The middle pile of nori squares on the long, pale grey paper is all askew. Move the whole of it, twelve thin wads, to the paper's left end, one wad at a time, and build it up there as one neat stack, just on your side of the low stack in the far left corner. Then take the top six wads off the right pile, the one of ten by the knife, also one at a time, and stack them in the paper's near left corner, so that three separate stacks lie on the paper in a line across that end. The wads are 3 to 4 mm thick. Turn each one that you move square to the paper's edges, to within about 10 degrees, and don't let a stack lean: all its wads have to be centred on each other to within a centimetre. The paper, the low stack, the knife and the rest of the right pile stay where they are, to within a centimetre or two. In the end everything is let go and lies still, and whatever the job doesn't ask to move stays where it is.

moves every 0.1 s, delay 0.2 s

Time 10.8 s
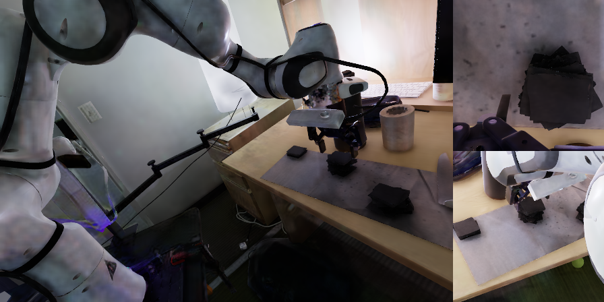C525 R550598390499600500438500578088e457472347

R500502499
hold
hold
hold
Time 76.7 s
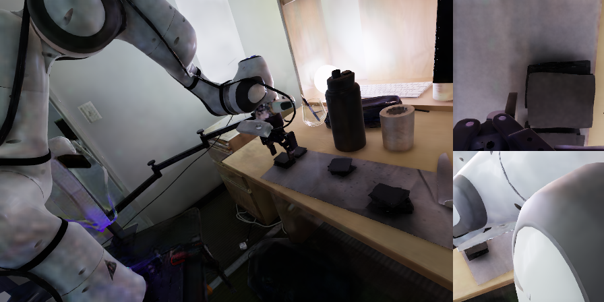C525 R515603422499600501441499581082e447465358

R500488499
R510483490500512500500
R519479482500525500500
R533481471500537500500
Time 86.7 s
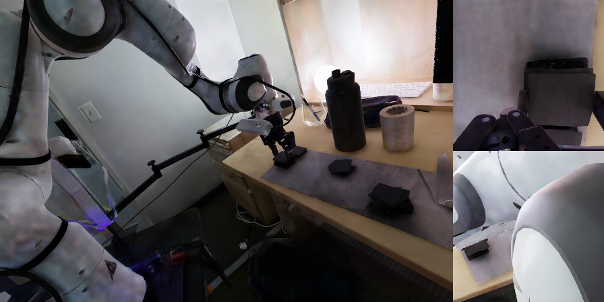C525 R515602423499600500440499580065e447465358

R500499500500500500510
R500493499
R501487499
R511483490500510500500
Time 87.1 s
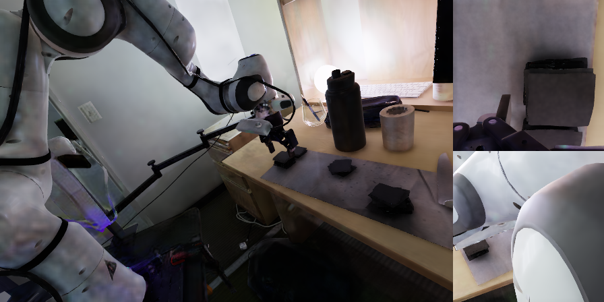C525 R515602423499600500441499581088e447465358

R520481481500520500500
R533485468500529500500
R543490460501535500500
R552495454501537501500
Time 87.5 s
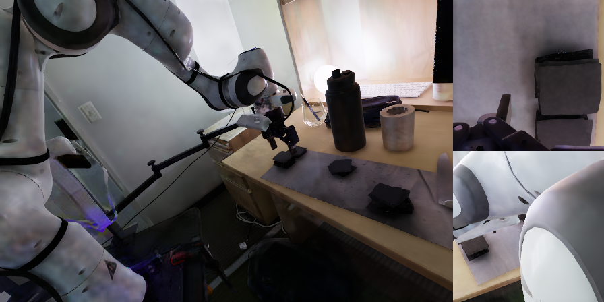C525 R518598419500600500450500587088e446463356

R558499452501538501500
R559504455502539501500
R558510460502539501500
R550520469502537501500
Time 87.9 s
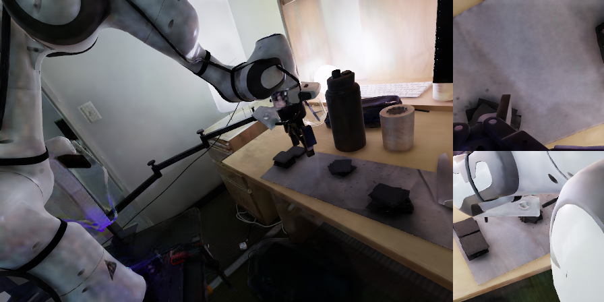C525 R533594403501600499485501599088e448463352

R543528478501535501500
R531533490501529500500
R521535500501524500500
R514531507501516500500
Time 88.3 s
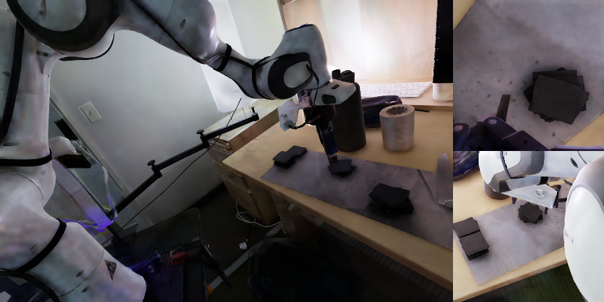C525 R546597389500600499523501597088e453467350

R511525509502509499500
R511518510502504499500
R511514509502502498500
R511510508
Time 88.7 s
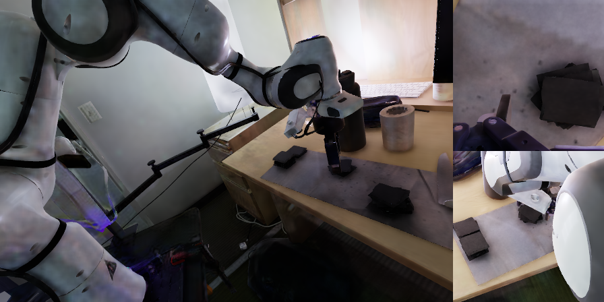C525 R547604388498600499538502592088e456472352

R510509508
R510508507
R509508507
R508508506
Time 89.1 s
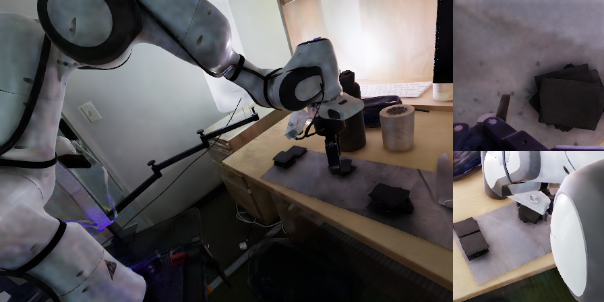C525 R548605388499600499539501592088e457474352

R506506504
R504503502
hold
hold
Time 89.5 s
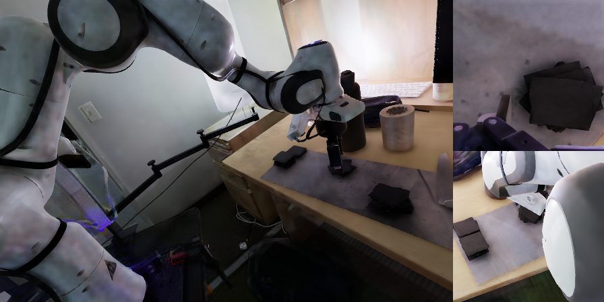C525 R550607390500600500540500592088e457476353

R499498499
R498499499
R497499499
R497499499
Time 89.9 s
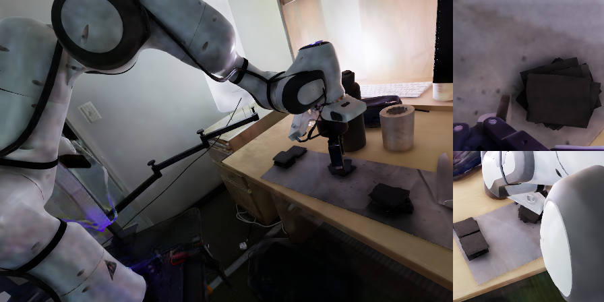C525 R551607390501600500540499591088e458476354

R497499499
R497499499
R497499499
R497499499
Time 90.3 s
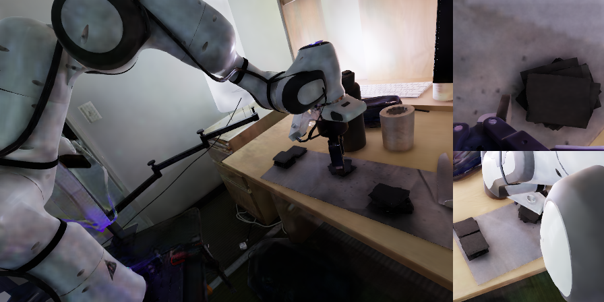C525 R551607390501600500540499592088e458476354

R497499499
R497499499
R498499499
R498498499
R499498499
R499498499
R499498500
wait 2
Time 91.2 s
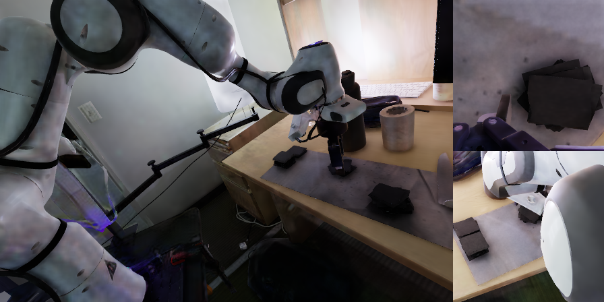C525 R550607390500600500540500592088e458476354

hold
hold
hold
R500501500500500500460
R500500500500499500460
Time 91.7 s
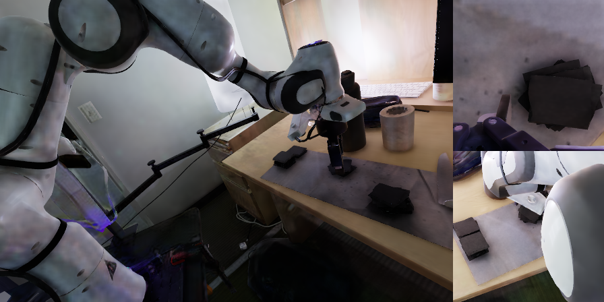C525 R550607390500600500540499592088e457476354

R500500500500499500460
R500500500500499500460
R500500500500500500460
R500500500500500500460
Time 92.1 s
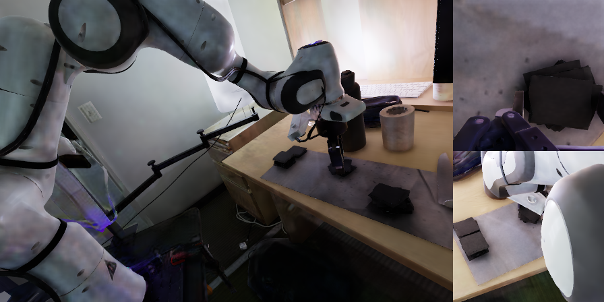C525 R550607390500600500539500592063e457476354

R500500500500500500460
R500501500500500500460
R500501500500500500460
hold
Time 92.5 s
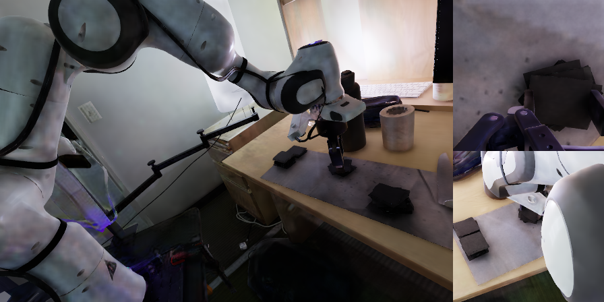C525 R550607390500600500539500592051e457476354

R500494500
R500488500
R496476504500489500490
R490465507499478501490
R474464519499467501490
R461467529498462501490
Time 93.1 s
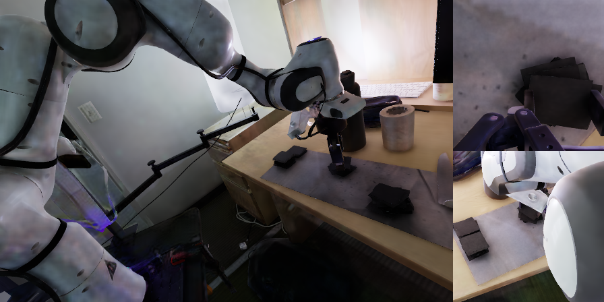C525 R550604391501600501534499594051e456474353

R446478539498459500490
R437488545498457500490
R437495545498457499490
R441499543498457498490
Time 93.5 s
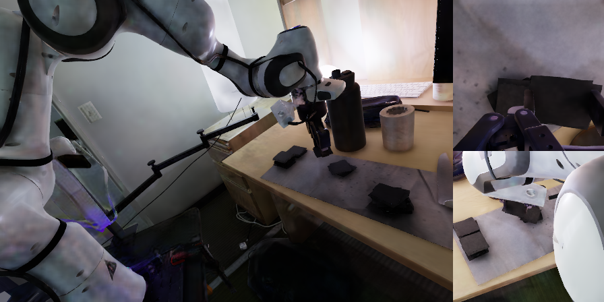C525 R540595402499600502497498600051e451467352

R452503536499459497490
R461506530499460497490
R474510520500467497490
R484513514500473497490
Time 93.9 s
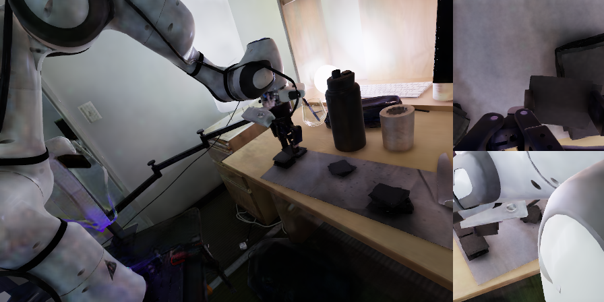C525 R521595417497600501455498589051e446462354

R495513507500483497490
R502513503500491498490
R506512502500496498490
R508512502500498498490
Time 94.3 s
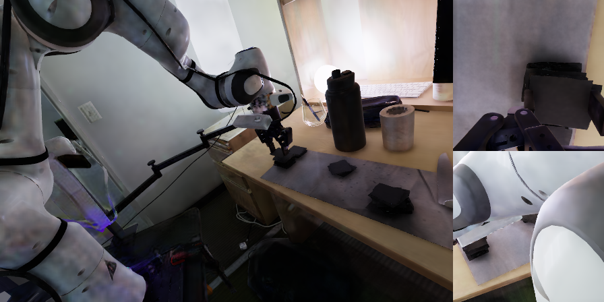C525 R513598421498600500433498575051e445462355

R509510503
R509508503
R510506503
R510506503
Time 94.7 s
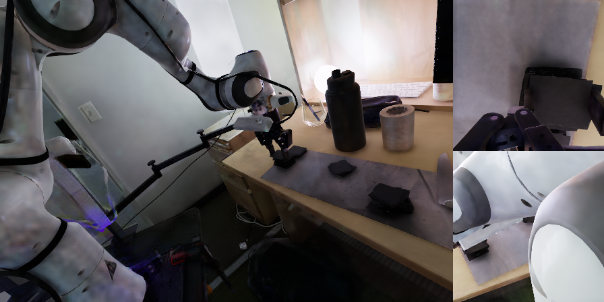C525 R512599421497600500432498573051e446462356

R510506503
R509505502
R507504502
R506502502
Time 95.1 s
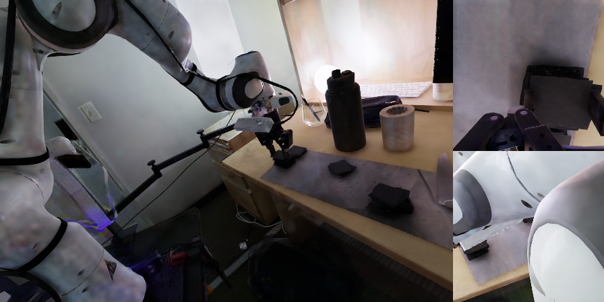C525 R513600421498600500431499572051e446463356

R503501502
R501500502
hold
hold
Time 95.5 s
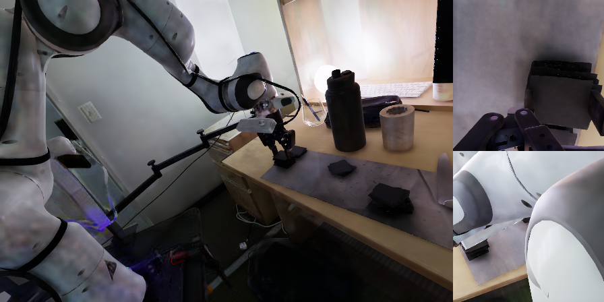C525 R515601422499600500431499572051e447464356

hold
hold
hold
hold
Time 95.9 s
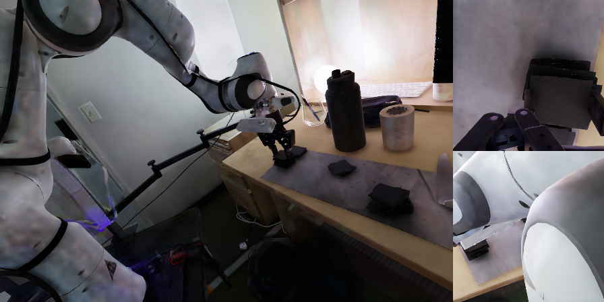C525 R515601422499600500431499572051e447464357

hold
hold
hold
hold
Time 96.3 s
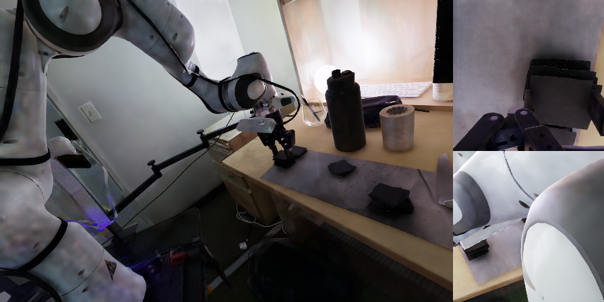C525 R515601422499600500431499573051e447464357

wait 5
R499499499500500500537
R499499499500500500537
R499499499500500500537
R499499499500500500530
R499499499500500500522
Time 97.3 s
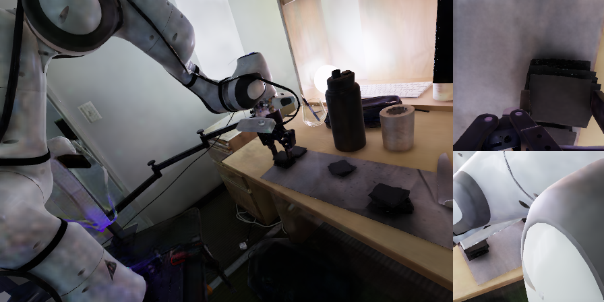C525 R515601422499600500431499573062e447464357

R499499499500500500513
R500493499500500500505
R500487498
R510483489500508500500
